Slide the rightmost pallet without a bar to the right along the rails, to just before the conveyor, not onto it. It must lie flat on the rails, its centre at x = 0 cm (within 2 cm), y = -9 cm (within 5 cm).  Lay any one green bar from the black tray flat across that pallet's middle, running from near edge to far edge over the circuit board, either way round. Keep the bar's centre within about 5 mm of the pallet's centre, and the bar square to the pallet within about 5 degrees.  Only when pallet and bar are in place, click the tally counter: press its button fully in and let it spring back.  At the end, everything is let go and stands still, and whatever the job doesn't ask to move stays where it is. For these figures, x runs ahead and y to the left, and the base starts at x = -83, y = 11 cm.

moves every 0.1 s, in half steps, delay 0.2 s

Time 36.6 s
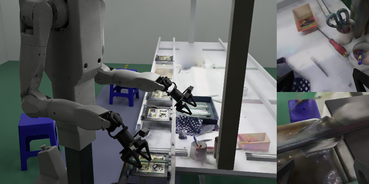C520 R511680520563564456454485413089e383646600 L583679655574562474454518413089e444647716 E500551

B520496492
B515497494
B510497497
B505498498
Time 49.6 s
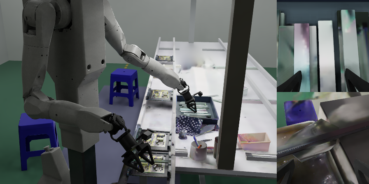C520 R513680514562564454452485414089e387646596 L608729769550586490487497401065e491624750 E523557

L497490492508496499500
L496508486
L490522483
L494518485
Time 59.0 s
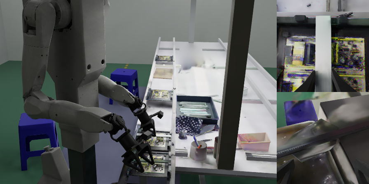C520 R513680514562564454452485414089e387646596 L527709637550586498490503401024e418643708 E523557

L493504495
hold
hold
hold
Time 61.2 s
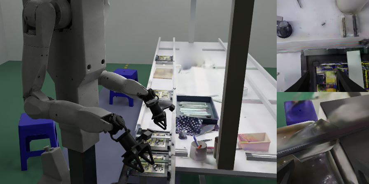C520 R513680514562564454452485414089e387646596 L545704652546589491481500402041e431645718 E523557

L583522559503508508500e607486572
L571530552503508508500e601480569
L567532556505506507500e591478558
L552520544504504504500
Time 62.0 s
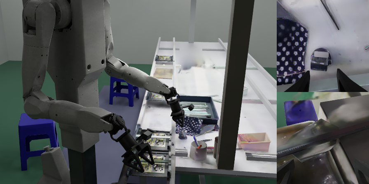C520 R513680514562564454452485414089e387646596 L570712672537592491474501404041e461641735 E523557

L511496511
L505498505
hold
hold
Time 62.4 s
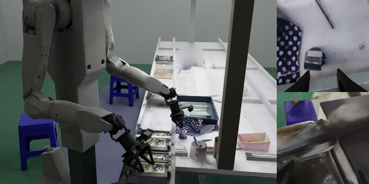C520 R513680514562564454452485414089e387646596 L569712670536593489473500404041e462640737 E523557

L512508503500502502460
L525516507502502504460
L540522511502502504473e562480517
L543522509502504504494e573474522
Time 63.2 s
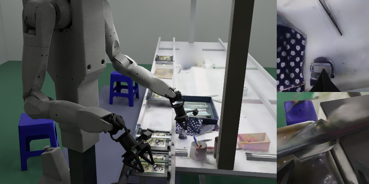C520 R513680514562564454452485414089e387646596 L577718674533594491471501404000e474636739 E523557

L493506493e509494511
L496502496
L509494507
L507496505
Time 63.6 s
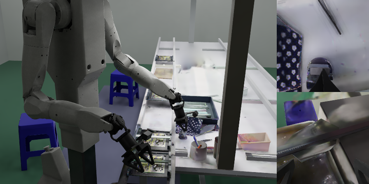C520 R513680514562564454452485414089e387646596 L575721672532594490470500405000e476636740 E523557

hold
hold
hold
L500506498
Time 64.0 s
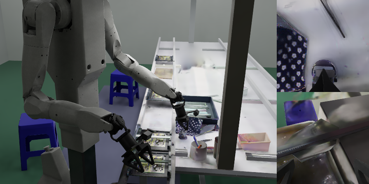C520 R513680514562564454452485414089e387646596 L577720673533594491471501404000e476635740 E523557

L500512500
L498516498
L494518501e520486516
L494512501e525482521
L495512507
L498512514
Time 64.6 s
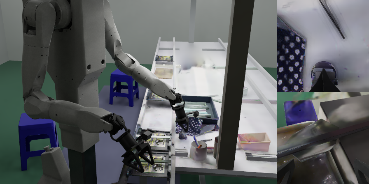C520 R513680514562564454452485414089e387646596 L577722672534594490471501404000e478635740 E523557

L493516509
L487520508e512490513
L483524508e514488516
L500500500500500500500
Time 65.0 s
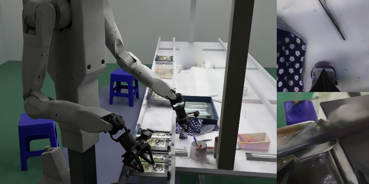C520 R513680514562564454452485414089e387646596 L578722673535593490471501404000e480633742 E523557

L500500500
L496504496
L493506495
L484484500
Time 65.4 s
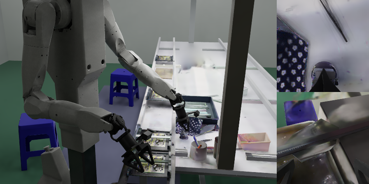C520 R513680514562564454452485414089e387646596 L579721673537593491471502404000e483631744 E523557

L474464503
L474474503
L486494504e498492516
L499502508
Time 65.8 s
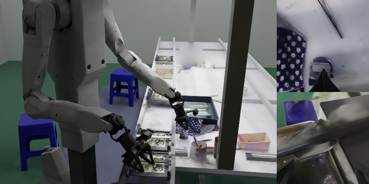C520 R513680514562564454452485414089e387646596 L576718672535593490471501404000e481631745 E523557

L505498507
L504496502
hold
hold
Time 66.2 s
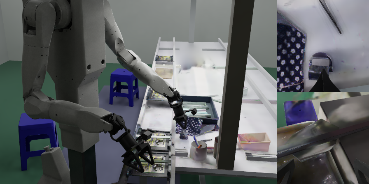C520 R513680514562564454452485414089e387646596 L574718673535593491471501404000e481630747 E523557

L500484502498500498540
L498466502498500498540
L487450512499502492540
L474450519498502486530e485470560
L463460525498502486517e480468567
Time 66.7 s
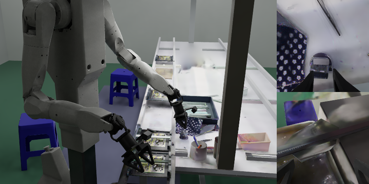C520 R513680514562564454452485414089e387646596 L575713673537592490471501404036e480629750 E523557

L463466529501500488507
L475474523501500490500
L480482515499500494500
L489492505
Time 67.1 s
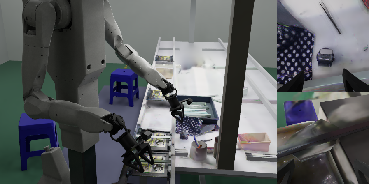C520 R513680514562564454452485414089e387646596 L570704677546588489472503404058e477624760 E523557

L496498502
hold
hold
hold
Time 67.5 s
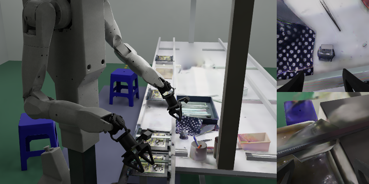C520 R513680514562564454452485414089e387646596 L568703678547588488471503404058e475623763 E523557

hold
hold
hold
hold
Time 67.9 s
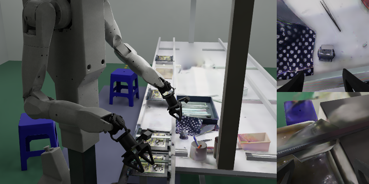C520 R513680514562564454452485414089e387646596 L568703678547588488471503404058e475623763 E523557

hold
hold
hold
hold
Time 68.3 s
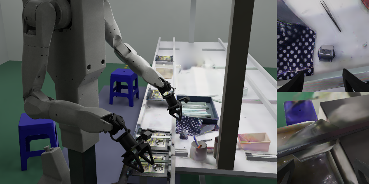C520 R513680514562564454452485414089e387646596 L568703678547588488471503404058e475623763 E523557

hold
hold
hold
hold
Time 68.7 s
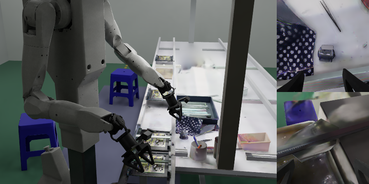C520 R513680514562564454452485414089e387646596 L568703678547588488471503404058e475623763 E523557

done
